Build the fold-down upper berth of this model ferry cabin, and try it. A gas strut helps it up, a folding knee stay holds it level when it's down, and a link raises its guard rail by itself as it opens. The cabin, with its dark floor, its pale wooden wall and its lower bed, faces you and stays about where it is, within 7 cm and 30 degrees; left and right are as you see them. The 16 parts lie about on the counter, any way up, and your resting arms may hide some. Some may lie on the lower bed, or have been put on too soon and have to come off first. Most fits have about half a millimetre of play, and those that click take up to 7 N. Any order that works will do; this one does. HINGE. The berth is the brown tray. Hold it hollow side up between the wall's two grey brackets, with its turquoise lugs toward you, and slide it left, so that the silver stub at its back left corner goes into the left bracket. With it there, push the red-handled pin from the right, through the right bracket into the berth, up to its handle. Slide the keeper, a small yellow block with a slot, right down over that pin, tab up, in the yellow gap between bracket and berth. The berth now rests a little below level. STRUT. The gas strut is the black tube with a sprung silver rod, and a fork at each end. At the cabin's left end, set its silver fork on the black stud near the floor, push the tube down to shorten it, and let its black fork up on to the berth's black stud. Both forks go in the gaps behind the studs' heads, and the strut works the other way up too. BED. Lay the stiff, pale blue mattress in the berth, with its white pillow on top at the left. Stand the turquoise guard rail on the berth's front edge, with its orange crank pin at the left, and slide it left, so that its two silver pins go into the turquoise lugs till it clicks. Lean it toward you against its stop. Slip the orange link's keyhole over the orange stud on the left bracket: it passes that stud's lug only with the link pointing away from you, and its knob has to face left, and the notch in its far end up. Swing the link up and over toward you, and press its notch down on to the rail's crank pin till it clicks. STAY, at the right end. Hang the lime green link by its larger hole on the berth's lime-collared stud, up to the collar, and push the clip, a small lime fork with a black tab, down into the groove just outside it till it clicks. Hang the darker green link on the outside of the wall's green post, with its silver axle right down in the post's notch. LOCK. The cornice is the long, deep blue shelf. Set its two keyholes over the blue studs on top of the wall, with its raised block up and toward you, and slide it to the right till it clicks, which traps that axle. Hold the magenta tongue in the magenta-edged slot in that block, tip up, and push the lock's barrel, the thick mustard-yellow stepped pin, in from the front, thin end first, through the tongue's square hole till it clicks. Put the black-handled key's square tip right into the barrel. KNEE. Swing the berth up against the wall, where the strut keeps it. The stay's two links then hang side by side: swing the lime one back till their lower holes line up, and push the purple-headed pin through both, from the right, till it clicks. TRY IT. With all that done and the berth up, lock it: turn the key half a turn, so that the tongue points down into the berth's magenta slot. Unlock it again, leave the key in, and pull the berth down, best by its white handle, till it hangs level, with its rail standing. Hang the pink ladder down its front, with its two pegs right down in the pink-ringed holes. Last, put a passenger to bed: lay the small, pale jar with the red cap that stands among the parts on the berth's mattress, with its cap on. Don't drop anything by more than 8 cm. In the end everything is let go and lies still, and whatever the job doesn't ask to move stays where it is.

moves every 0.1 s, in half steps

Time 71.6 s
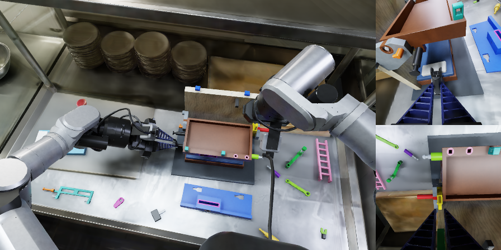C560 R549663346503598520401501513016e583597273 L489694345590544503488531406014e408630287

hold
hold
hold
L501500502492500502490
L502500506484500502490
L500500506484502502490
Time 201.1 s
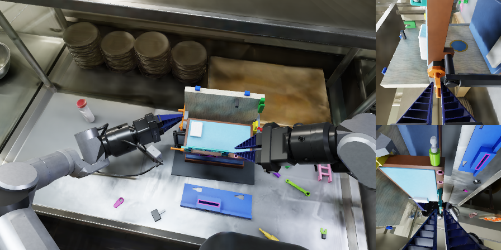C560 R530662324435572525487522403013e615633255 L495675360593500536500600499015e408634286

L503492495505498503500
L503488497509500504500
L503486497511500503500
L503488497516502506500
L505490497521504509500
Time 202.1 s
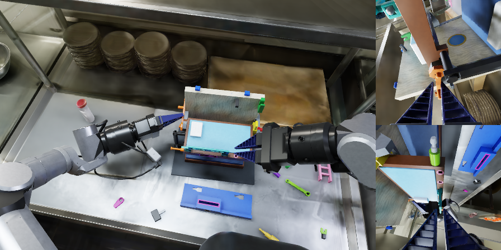C560 R530662324435572525487522403013e615633255 L495672359594503533486594532015e407633285

L504490499525506508500
L504492499525504508500
L503492497525504508500
L503492495523506508500
L503492495522506506500
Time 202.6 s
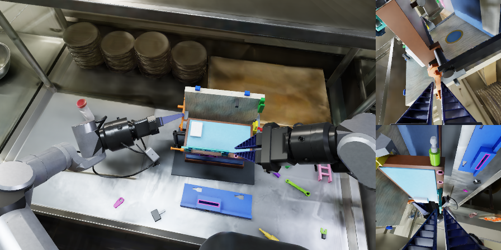C560 R530662324435572525487522403013e615633255 L495671358596504529481583552015e408633286

L503492497524506506500
L505494497522506506500
L505494497522504506500
L507492494524504506500
L506490490529508507500
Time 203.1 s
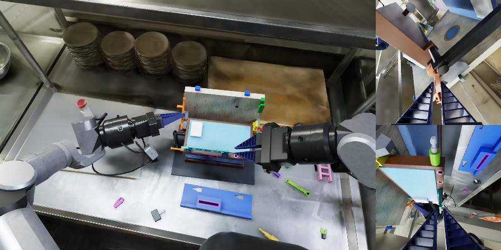C560 R530662324435572525487522403013e615633255 L496669358596504527478570568015e408633286

L501492489532510510500
L495492495532508510500
L497492495531508508500
L496494493531508506500
L498494492531508506500
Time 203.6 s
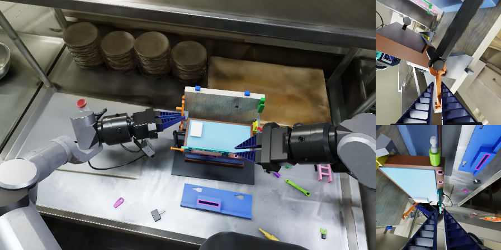C560 R530662324435572525487522403013e615633255 L496668355598505518481543588015e410634287

L496496493533508506500
L495496491533508506500
L495498491533508506500
L497500490533508506500
L497500490533508506500
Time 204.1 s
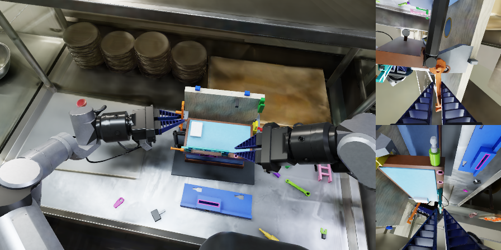C560 R530662324435572525487522403013e615633255 L496667352599505512488513598015e411635288

L495500491533510506500
L495500491533510506500
L496500493535508505500
L495500491534506503500
L497502490534506503500
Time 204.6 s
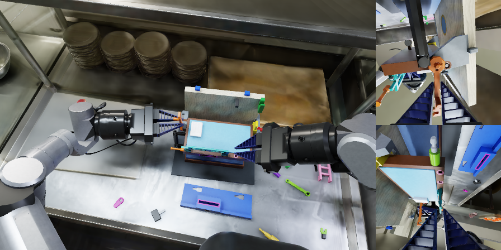C560 R530662324435572525487522403013e615633255 L495667349600507506496481598015e412635289

L497506488534504503500
L495504491534502503500
L495506489532500504500e491486496
L495506491534500503500e491484496
L497510488533502506500
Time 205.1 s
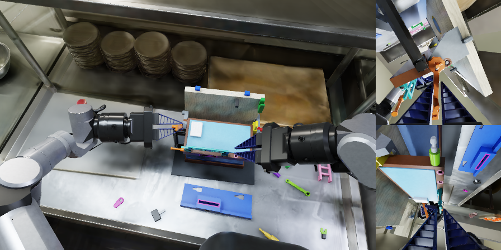C560 R530662324435572525487522403013e615633255 L495668346599508506499451587015e411634288

L495508491532502504500
L495506491534502503500
L495508491534502503500
L492508494536502503500
L490510494532502504500
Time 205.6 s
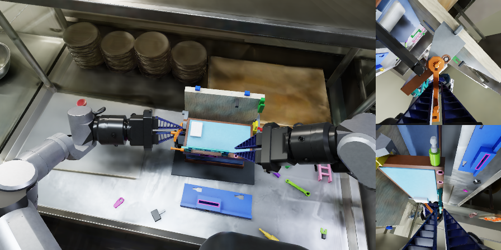C560 R530662324435572525487522403013e615633255 L494670344599509506503426567015e409634287

L491506496519500503500
L493506498521500501500
L495508495528502503500e501490502
L495508495519502503500e503486503
L497508495519502503500
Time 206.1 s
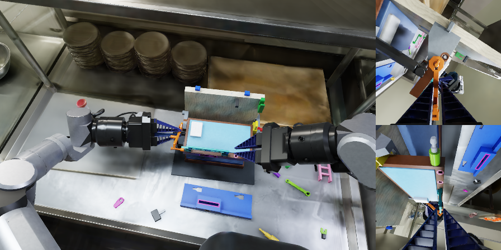C560 R530662324435572525487522403013e615633255 L493671343599510507505414550015e409633287

L497510497527502501500
L497508497521500501500
L498504499508500500500
hold
hold
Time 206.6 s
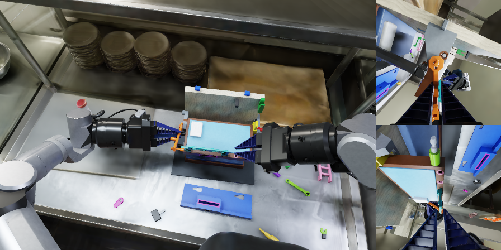C560 R530662324435572525487522403013e615633255 L493672342599509507505408540015e409633286

hold
hold
L498504499
L498504494
L498504492
L498504492
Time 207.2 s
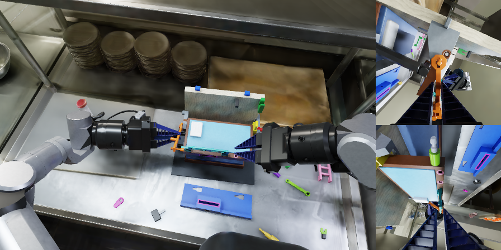C560 R530662324435572525487522403013e615633255 L493673341599509507506408540015e408634286

L498504494
L498504494
L498504492
L497506490
L500508492
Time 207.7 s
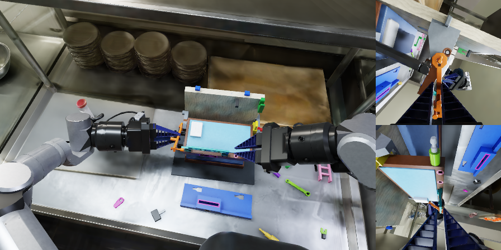C560 R530662324435572525487522403013e615633255 L493673341599509508505408539015e407633285

L504508493e503490503
L504508493e503490503
L504510491
L504512491
L502514491
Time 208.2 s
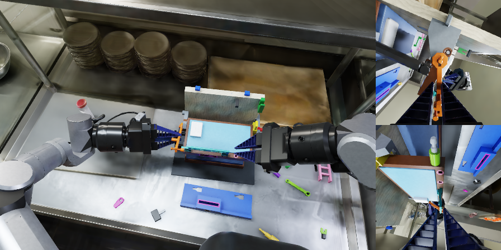C560 R530662324435572525487522403013e615633255 L493673341599508508504408539015e408632286

L502514491
L502514491
L502514491
L502514491
L500514492
L500514492
L502514491
L502514491
L500514492
L500514492
L502514491
L502514491
L500514492
L500510492
L500508494
L500506494
L500504494
L502506493
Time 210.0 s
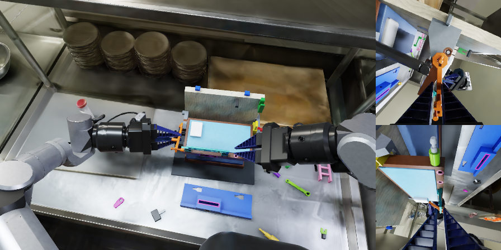C560 R530662324435572525487522403013e615633255 L493673340599508508505408539016e408632286

L504508493
L502510493
L502512493
L502514491
L502516491
L502516491
L502516491
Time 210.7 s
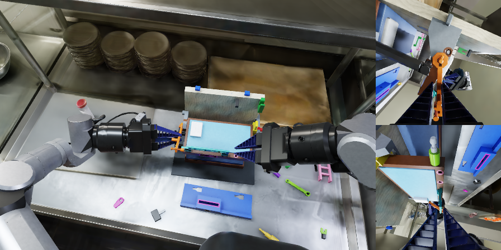C560 R530662324435572525487522403013e615633255 L494673340599508508504408539016e408633286

L502516491
L502516491
L500516492
L500512494
L500512494
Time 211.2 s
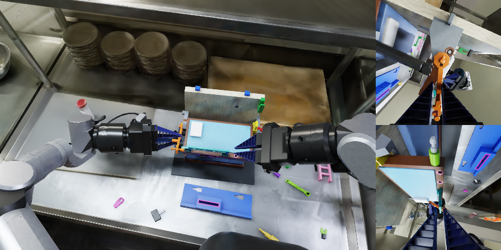C560 R530662324435572525487522403013e615633255 L494674340599508508504408539016e408633286

L500512494
L500512494
L500512494
L500512494
L500512494
L500512494
L500512494
L500512494
L499502498
L500492500
L500494500
L500496500
hold
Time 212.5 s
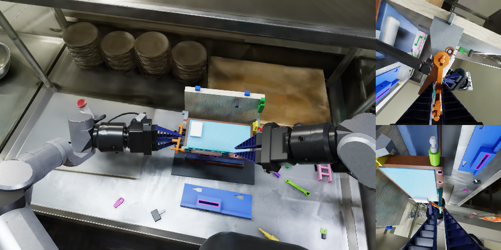C560 R530662324435572525487522403013e615633255 L494673340599509507505408540015e407632286

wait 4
L475492500e492494494
L424482502e482484486
L385476502e476480480
L401478502e478482481
L455490502e489492490
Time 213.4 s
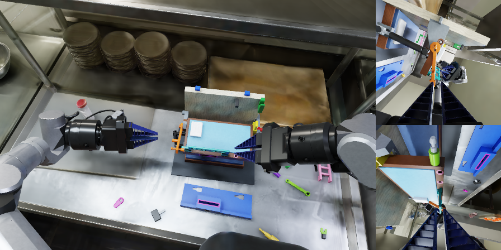C560 R530662324435572525487522403013e615633255 L476669339599509507506408539015e404629283

L490498501
hold
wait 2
R534510497497506495500e514492484
R598522488490518486500e534474456
R612524485487520483500e537470451
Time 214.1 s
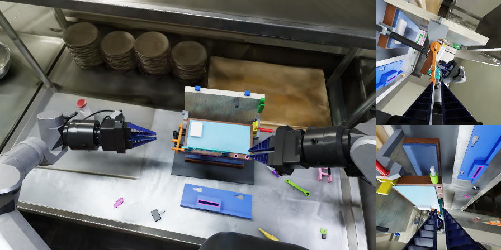C560 R542665323442577527481519404013e618630251 L475669339599509507506408540015e404629283

R558512491492510492500e518484474
R510502497
hold
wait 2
R554554502489518489500e508502485
R683670486462554465500e523508455
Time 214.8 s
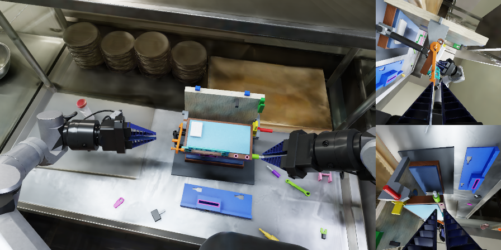C560 R556675322453584527469513406013e621629246 L475669339599509507506408540015e404629283

R652642480466542472500e519508462
R690658437458550466500e519506456
R692640428463552462500e519502454
R621592441475530476500e511502470
R518514489495504497500
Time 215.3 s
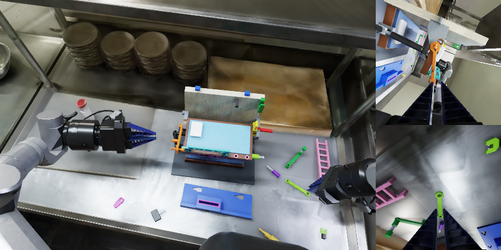C560 R594706310483598512439500420013e625630236 L475669339599509507506408540015e404629283

hold
hold
hold
hold
R498506501500500500519
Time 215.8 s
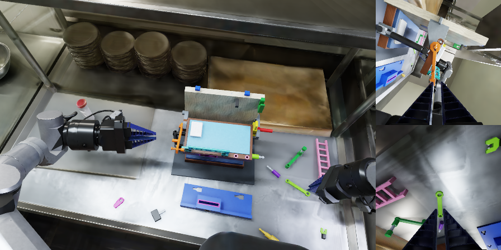C560 R594706311483598512440499420017e625630237 L475669339599509507506408540015e404629283

R498512501500500500519
R499516502500500500511
R500512500
R500510500
R500512500e501492502
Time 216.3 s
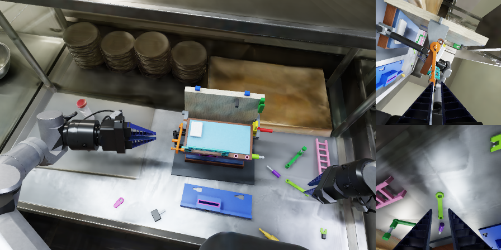C560 R593708311483598512440499420031e625631237 L475669339599509507506408540015e404629283

R499514498e501490502
R504510499
R502508499
R501508502
R500508500
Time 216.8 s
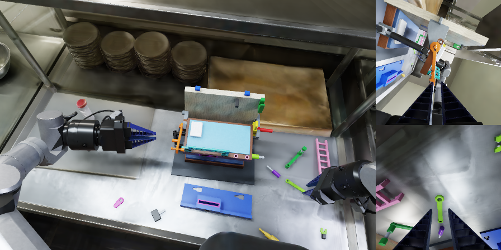C560 R593710311483598512440499420031e625630238 L475669339599509507506408540015e404629283

R500508500
R502508499
R500508500
R502508499
R499508498
